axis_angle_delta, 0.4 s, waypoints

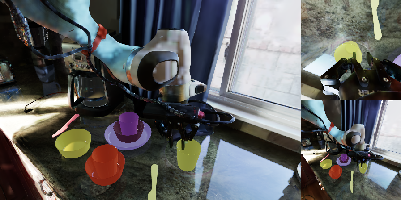R 598 -184 82, 3 -12 -99, -33 94 -13, 35. Camera 193 -407 481, 68 57 -47, 64 -76 1

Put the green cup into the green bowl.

position: 0.1 -0.1 -0.5; rotation: -0.47 -0.52 0.71 0.6; gripper: 0.0
